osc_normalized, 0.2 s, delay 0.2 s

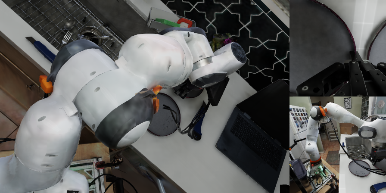R 534 296 37, -2 -1 -100, -66 -75 2, 3. Camera 1 0 856, 40 29 -87, 92 -12 38

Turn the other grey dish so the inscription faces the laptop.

[-0.038, 0.070, 0.004, 0.003, -0.001, -0.225, 1.00]
